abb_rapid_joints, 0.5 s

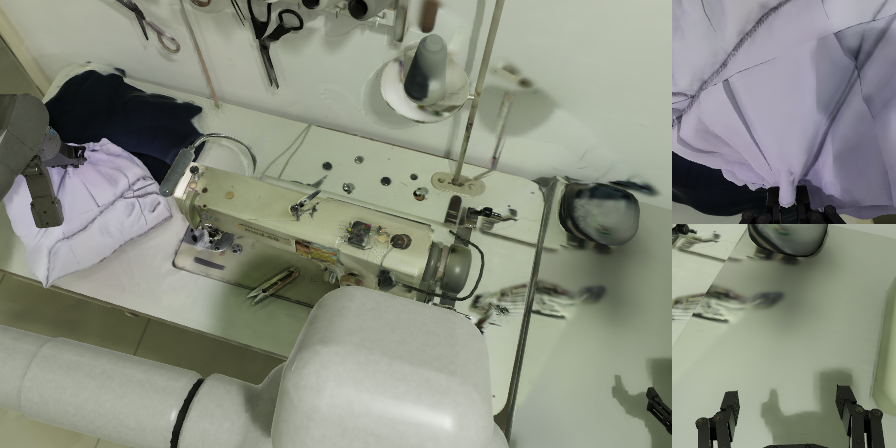R joints -53 23 58 -118 24 23 58, 262 -442 179, 78 28 -56, 35 -94 2, 72. L joints 76 87 -70 -77 70 -64 -25, 368 652 175, 26 19 -95, -42 90 7, 11. Camera -35 22 1131, 40 12 -91, 28 -96 0
T_ROB_R: MoveAbsJ [-53.0,23.0,57.6,-117.6,23.6,22.9,57.8], vmax, fine, tool0;
T_ROB_R: g_MoveTo 72.4;
T_ROB_L: MoveAbsJ [75.8,86.7,-70.3,-77.1,70.1,-64.4,-25.0], vmax, fine, tool0;
T_ROB_L: g_MoveTo 10.8;

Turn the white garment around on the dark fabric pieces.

T_ROB_L: MoveAbsJ [82.7,98.1,-63.7,-62.8,92.4,-58.4,6.5], vmax, fine, tool0;
T_ROB_L: g_MoveTo 0.0;
